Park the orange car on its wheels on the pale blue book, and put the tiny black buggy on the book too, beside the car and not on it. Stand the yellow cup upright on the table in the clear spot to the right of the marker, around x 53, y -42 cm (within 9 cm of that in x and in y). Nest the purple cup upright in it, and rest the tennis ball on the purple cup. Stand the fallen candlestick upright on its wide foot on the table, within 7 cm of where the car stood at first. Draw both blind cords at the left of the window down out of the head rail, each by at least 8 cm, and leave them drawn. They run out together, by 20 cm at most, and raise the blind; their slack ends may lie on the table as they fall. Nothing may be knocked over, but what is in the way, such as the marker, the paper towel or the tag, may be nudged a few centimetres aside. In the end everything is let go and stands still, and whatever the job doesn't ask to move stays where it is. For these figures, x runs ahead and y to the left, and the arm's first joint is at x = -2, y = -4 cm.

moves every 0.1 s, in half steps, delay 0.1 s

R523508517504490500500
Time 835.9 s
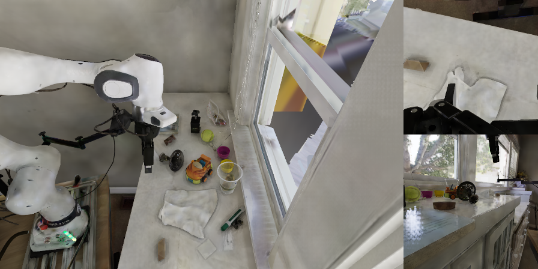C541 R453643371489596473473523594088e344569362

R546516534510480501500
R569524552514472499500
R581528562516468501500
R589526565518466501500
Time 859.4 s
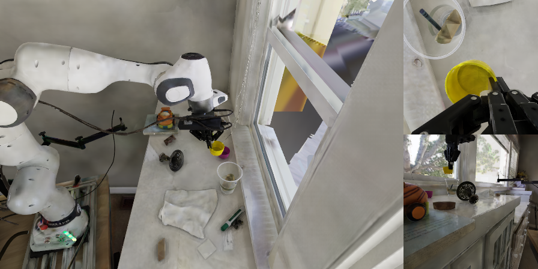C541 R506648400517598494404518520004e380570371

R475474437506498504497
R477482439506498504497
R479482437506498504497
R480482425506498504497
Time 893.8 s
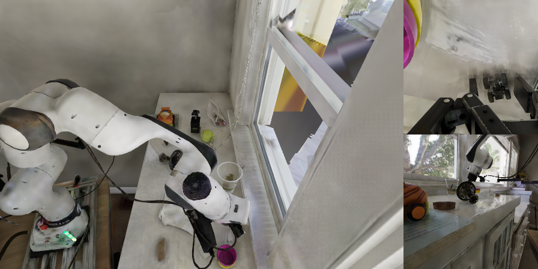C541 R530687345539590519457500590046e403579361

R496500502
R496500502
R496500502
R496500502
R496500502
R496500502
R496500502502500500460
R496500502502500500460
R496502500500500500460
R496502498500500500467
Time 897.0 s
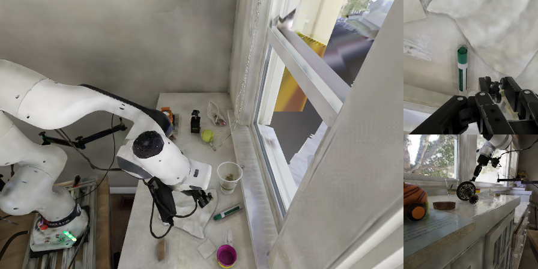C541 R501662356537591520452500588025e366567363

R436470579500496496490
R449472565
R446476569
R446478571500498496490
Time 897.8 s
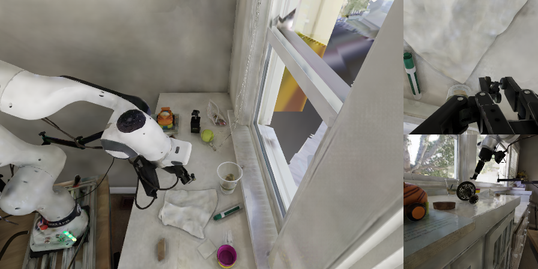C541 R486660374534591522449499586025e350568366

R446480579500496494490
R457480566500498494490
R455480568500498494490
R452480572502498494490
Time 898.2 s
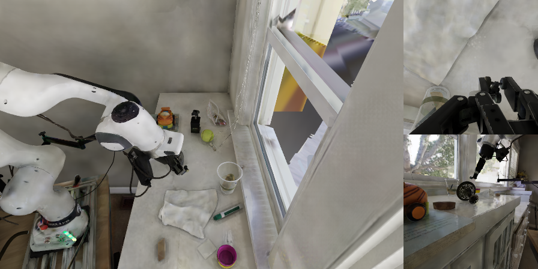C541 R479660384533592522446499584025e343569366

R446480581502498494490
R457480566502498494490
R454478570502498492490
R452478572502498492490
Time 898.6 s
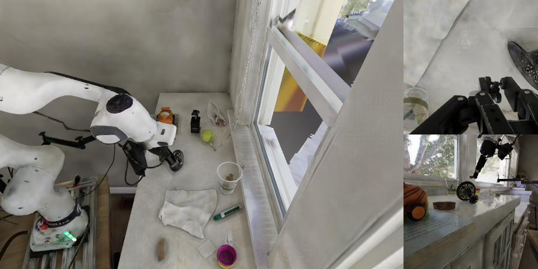C541 R472660393533592522445499583025e337570366

R446480583504498494490
R456480570504498494490
R452480572504498494490
R450480576506498494490
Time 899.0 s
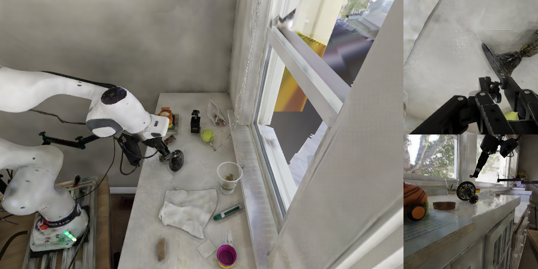C541 R466660402533592522443501582025e331572366

R444480585506498494490
R454478572506498494490
R452478574506498494490
R448478577506498496490
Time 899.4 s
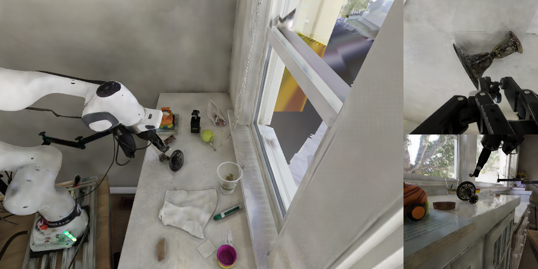C541 R459660411533592522442501581025e327574365

R442480587506498496490
R452480572506498496490
R450480574506498496490
R448480577506498496490
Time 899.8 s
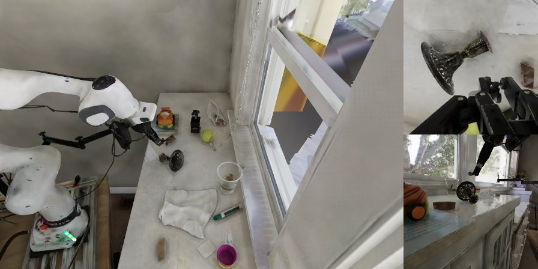C541 R453660421533592522441502580025e323576364

R440482587508496498490
R450482574508498498490
R450484576508496498490
R452488580506496498490
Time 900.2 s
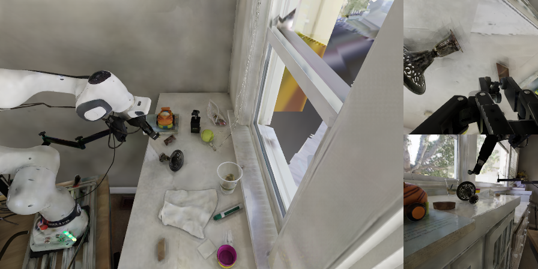C541 R446660431533592523439502579025e321577363

R445490591506496498490
R458488578506498498490
R462488584508498496490
R465488592508496496490
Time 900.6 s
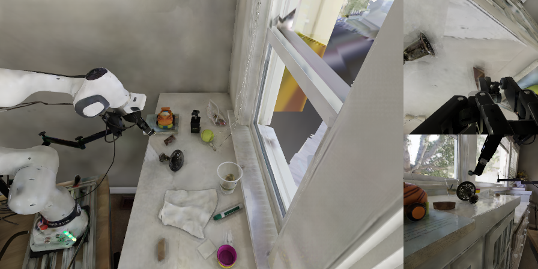C541 R439662439532592523438502578025e320578363

R463492606510496497490
R471492593510496499490
R473496599510496499490
R475500605510496499490e533482526
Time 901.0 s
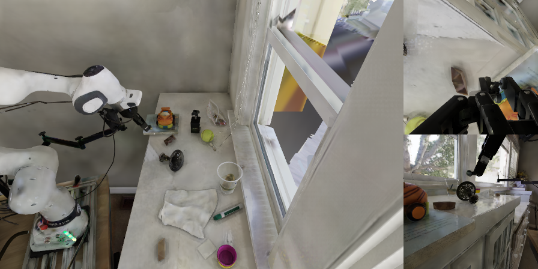C541 R434664448532592523437503577025e320578364

R472504613510496501490
R477502599510496501490
R483498589510496501490
R492496580510498501490
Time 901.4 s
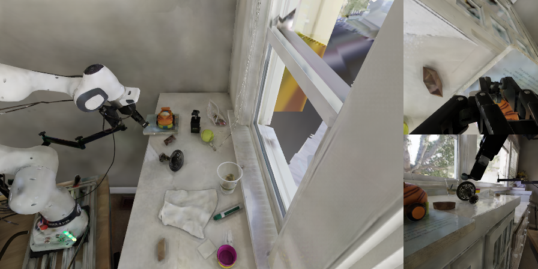C541 R429667458532592523435503576025e323576367

R494494576510498499490
R494492572510500499490
R495490564510500499490
R497488558508500498490
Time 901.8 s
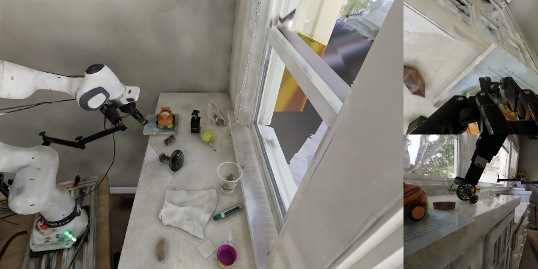C541 R426669465531592524434502575025e326575370

R499486552508500498490
R501484550508500498490
R501484550508498496490
R501484550508498496490
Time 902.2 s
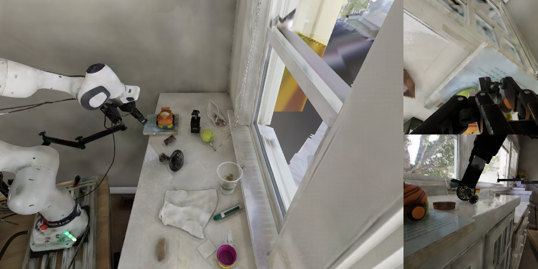C541 R425670468530592525434502575025e328574371

R502484544508500496490
R504482538508500496490
R506480532508500496490
R506478530506500496490
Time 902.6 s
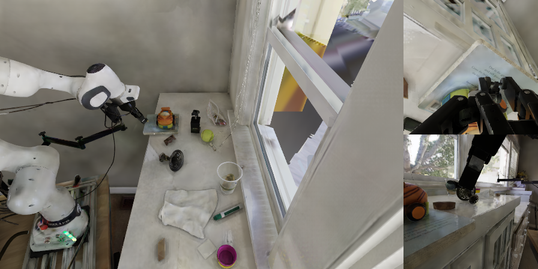C541 R424671470530592525433501575025e329574372

R506478530506500496490
R506478530506500496490
R505482526506500498490
R503490516
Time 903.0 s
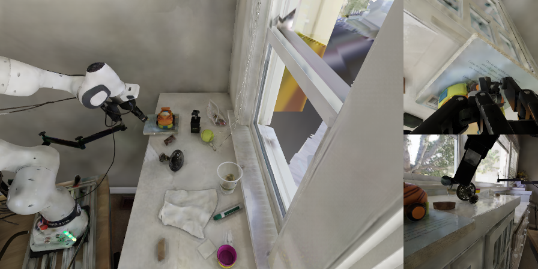C541 R425669473531591527433501575025e329574373

R504496508
hold
hold
hold
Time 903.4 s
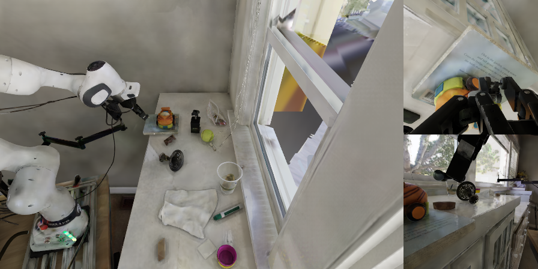C541 R425668474531591528433499575025e330573373

hold
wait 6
Re519492483
Re544482468
R496500500e568474453
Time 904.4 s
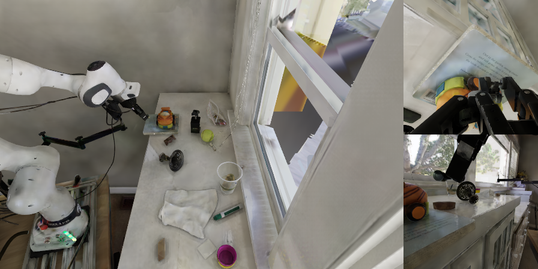C541 R426668474532591527434501575025e332573372

R492508502e587472446
R490514501e595474447
R494514502e597478451
R496510502
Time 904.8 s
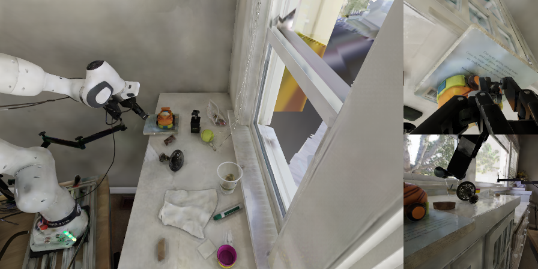C541 R426667474532591528433500575025e341569366

hold
hold
R502492498
R504490498
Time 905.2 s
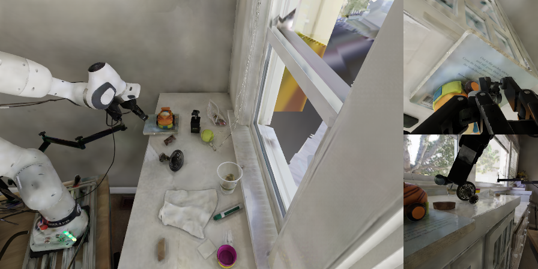C541 R425669474530591528433499575025e349568363

R504492496
R504492496
R502494498
R500494498
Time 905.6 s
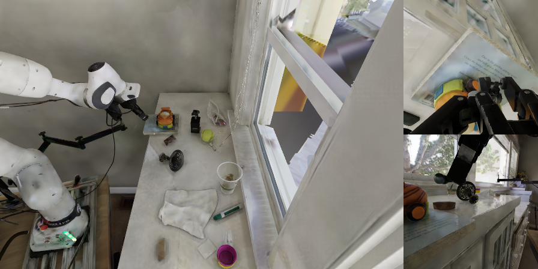C541 R425669474531591528433499575025e349568362

R500496498
R498496498
hold
hold
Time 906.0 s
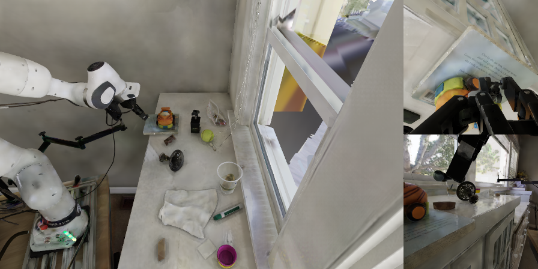C541 R426668474531591528433499575025e349568362

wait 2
R498502498
R498502498
R498502498
R498502498
R513524513
R529546527498502500490
R534556534
R534570536
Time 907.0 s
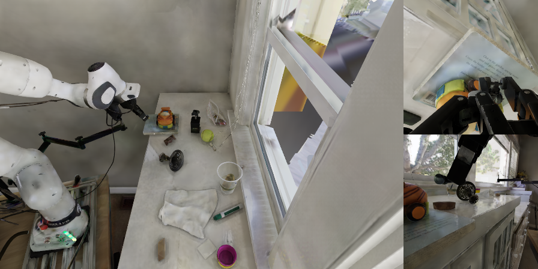C541 R426670474532591527434501575025e350568363

R530576534
R523566529
R517554525
R513536523
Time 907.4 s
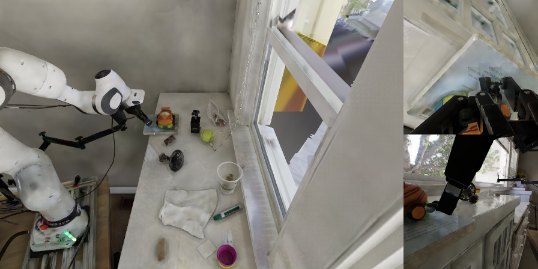C541 R428679476532591525434502575025e356567370

R511522519506500500490
R511512519506500498490
R511508517506500498490
R511508515506500498520
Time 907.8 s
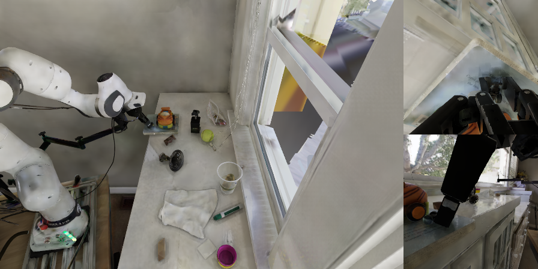C541 R429683477531591525435502576025e358567373

R509508514506500500520
R509508514504498500520
R507508510504498500512
R506506508
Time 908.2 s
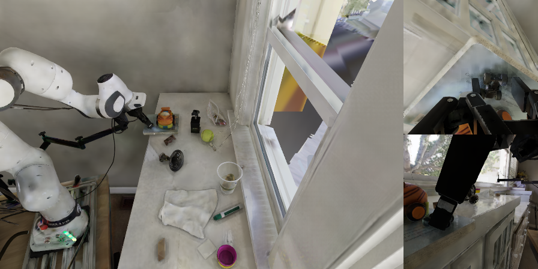C541 R429683478532591527435501576043e359567373

R504502506
R502500504
hold
hold
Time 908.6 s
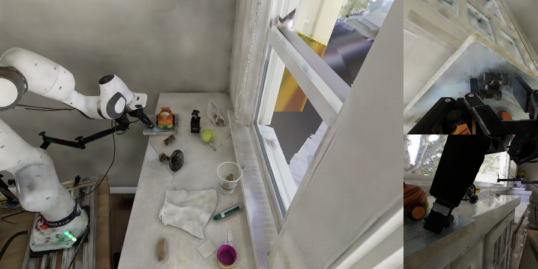C541 R430684479532591528434500575044e360568374

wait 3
R489456485498502500500
R475416473
R482374463498514506507
R488344455495524512507
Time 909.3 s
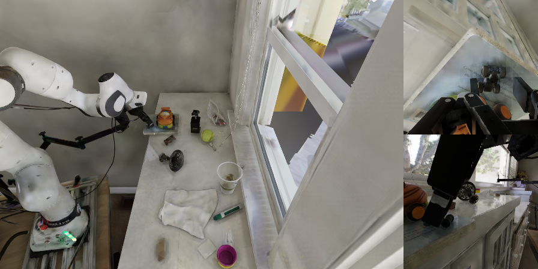C541 R430680478532591528435499576045e358567372

R506336452495532516512
R522342453495536520507
R540382456495536522512
R554422461497536524507
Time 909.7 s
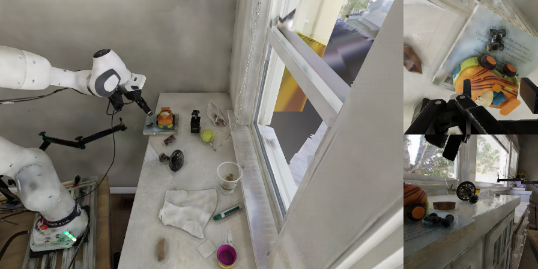C541 R434657473531593521447499585059e349568364

R566452465497534524505
R574476470497532524504
R579490476497530524500
R581500482497530522500
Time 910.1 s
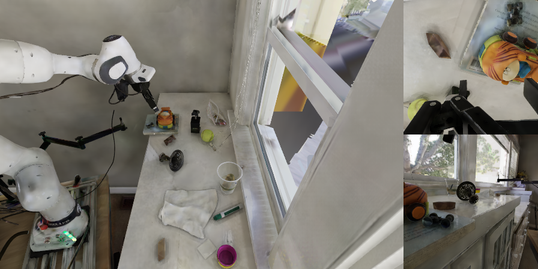C541 R445648466528595515461497592067e352568365

R555502491499522518500
R555504491499522518505
R559502489497524518505
R569498481497526520500
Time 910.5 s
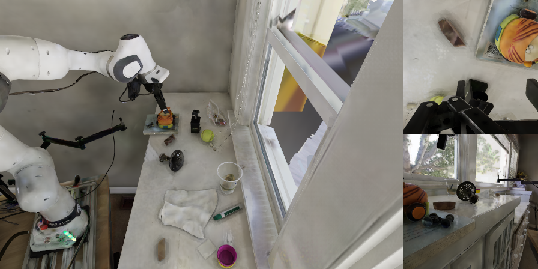C541 R457648463523597511471496596072e359567370

R553498489497520516500
R559500487497520516505
R563502487497522516505
R573500484497526518500
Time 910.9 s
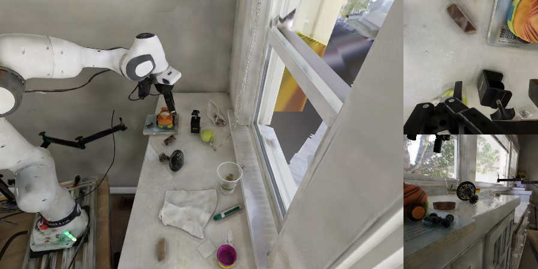C541 R467648460519598509480495598077e367568373

R555500489497520514500
R561506489497522516500
R563512491495524516500
R573516488495526518500
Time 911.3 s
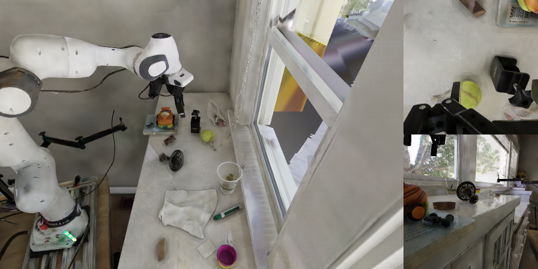C541 R478649457515599506490495599079e375569377

R556512493495520514500
R560520493495520514505
R562528495495522516505
R564532495495524516500
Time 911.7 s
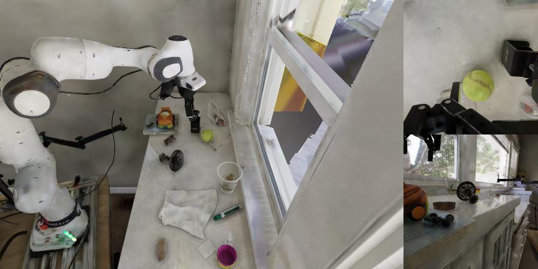C541 R488652455510599504500496600082e385572381

R552526497495520514500
R546528500495518512500
R536524504495516512500
R528522503495516512500
